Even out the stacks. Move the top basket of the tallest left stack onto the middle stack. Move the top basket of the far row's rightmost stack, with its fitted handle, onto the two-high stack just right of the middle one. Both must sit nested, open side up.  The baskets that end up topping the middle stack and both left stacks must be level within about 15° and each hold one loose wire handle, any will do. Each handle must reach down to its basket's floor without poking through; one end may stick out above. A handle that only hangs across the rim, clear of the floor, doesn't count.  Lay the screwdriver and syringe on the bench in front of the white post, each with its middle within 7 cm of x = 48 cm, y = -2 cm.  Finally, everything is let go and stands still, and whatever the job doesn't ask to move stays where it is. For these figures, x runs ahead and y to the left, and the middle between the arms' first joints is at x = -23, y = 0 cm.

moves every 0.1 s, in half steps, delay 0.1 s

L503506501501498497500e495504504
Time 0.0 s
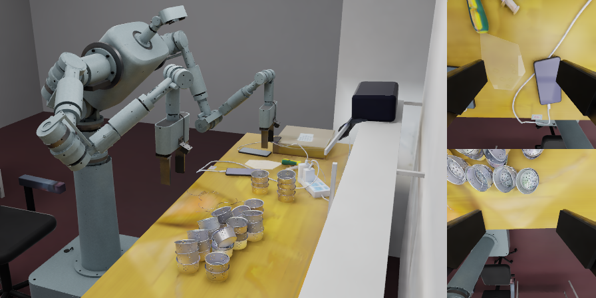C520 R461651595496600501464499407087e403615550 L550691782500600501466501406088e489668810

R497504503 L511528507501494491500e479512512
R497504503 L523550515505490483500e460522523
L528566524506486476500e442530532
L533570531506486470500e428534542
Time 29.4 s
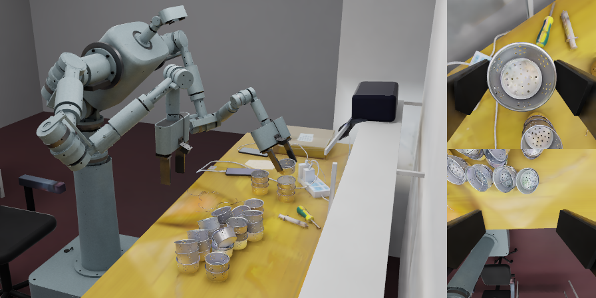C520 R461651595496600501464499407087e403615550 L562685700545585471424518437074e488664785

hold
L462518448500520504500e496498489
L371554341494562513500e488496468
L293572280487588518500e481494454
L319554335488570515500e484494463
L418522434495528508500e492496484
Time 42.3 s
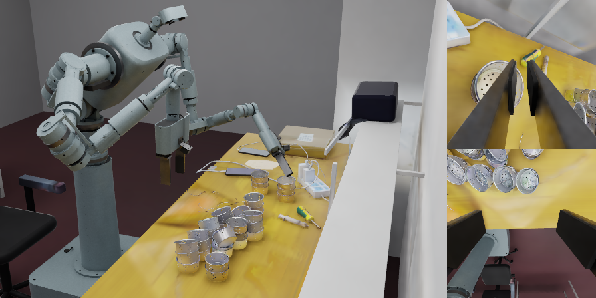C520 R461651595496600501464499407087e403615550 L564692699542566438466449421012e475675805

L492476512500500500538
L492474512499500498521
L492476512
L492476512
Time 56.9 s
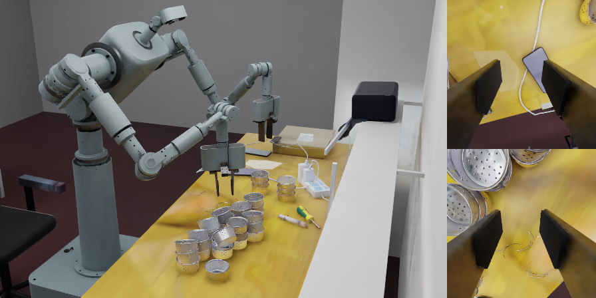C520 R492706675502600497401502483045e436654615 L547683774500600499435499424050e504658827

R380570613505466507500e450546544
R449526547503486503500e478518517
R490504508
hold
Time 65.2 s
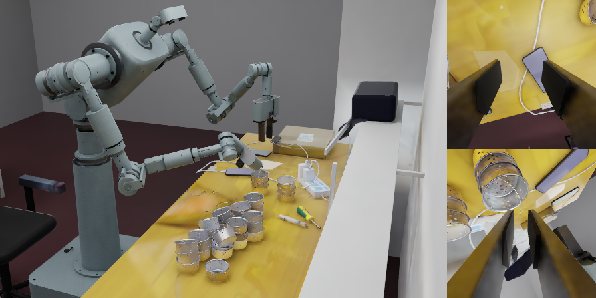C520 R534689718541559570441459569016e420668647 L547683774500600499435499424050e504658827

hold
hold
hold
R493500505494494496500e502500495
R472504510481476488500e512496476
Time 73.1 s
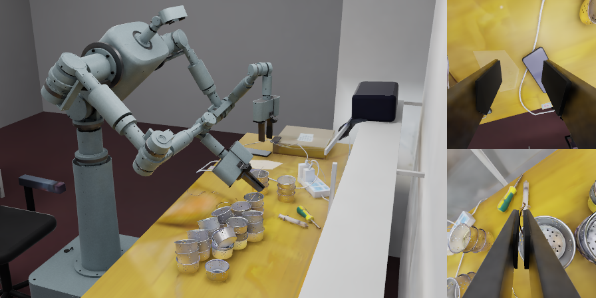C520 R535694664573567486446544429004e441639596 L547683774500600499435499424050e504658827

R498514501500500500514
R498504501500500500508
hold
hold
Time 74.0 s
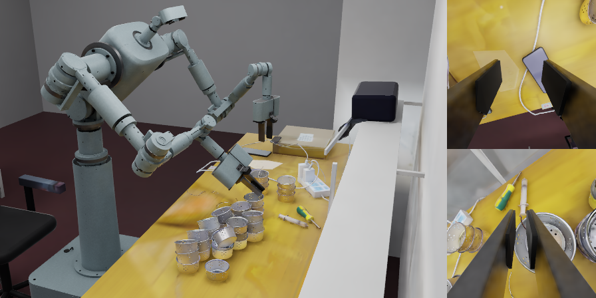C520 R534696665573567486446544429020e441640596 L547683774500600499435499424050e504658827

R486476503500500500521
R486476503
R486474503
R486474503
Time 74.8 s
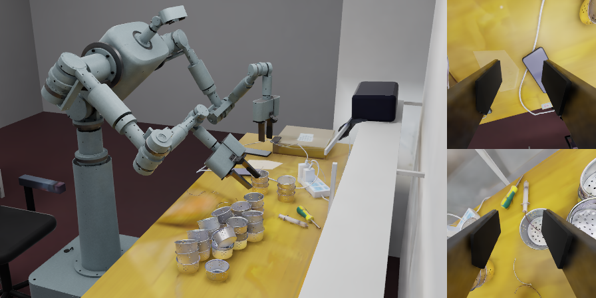C520 R528686667573567486446544428050e442638595 L547683774500600499435499424050e504658827

hold
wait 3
R497498497498494501500e500490489
R490492489489482506500e507462467
R479484472479468512500e515426443
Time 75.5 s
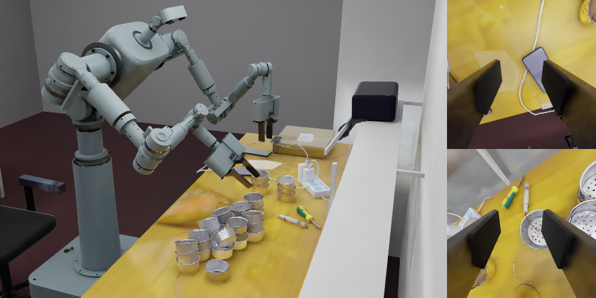C520 R527686666572568488448542426050e442634592 L547683774500600499435499424050e504658827

R466478455471458515500e512392423
R450474433467456521500e504370413
R434472420466456523500e491358414
R428470416470462524500e477360421
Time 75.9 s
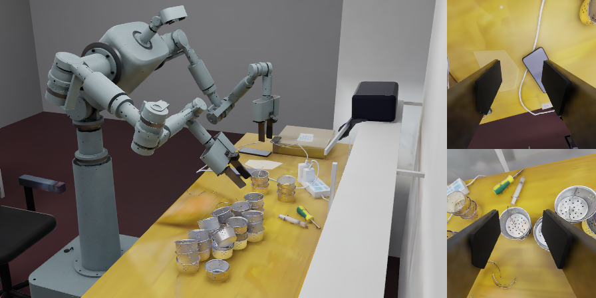C520 R518682657565576494470518406050e444613578 L547683774500600499435499424050e504658827

R428472420476470522500e469376435
R440476435483478517500e467404452
R461484459490488512500e477442472
R487492483497496503500e490476489
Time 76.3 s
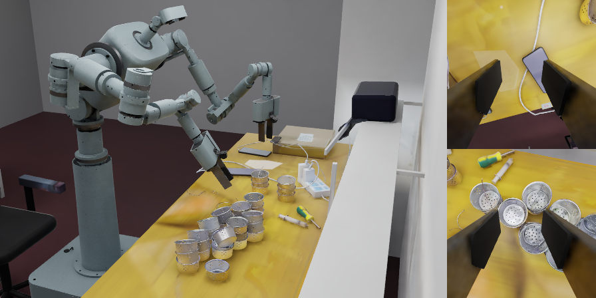C520 R504677642554584494489500401050e439591565 L547683774500600499435499424050e504658827

hold
hold
hold
hold
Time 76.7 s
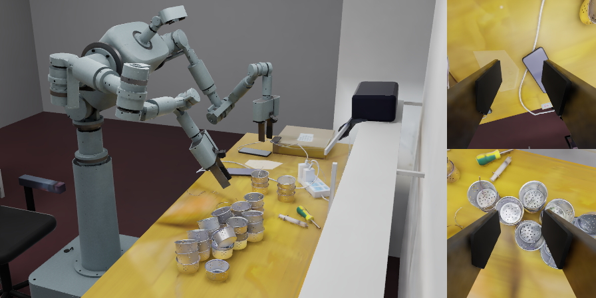C520 R503676642553584495491500400050e438588564 L547683774500600499435499424050e504658827

hold
hold
hold
hold
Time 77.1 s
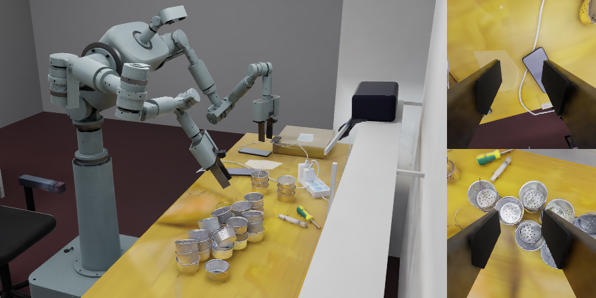C520 R503676642553584495491500400050e438588564 L547683774500600499435499424050e504658827

hold
hold
hold
hold
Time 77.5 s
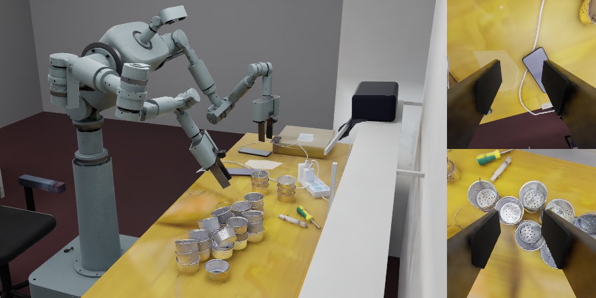C520 R503676642553584495491500400050e438588564 L547683774500600499435499424050e504658827

hold
hold
hold
hold
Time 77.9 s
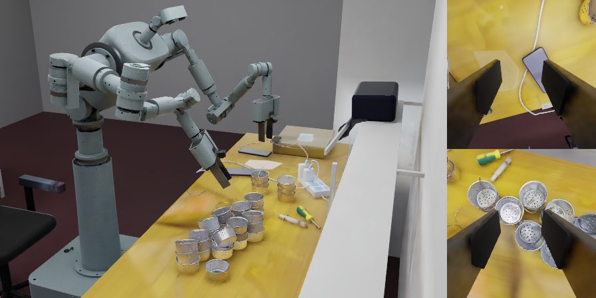C520 R503676642553584495491500400050e438588564 L547683774500600499435499424050e504658827

done
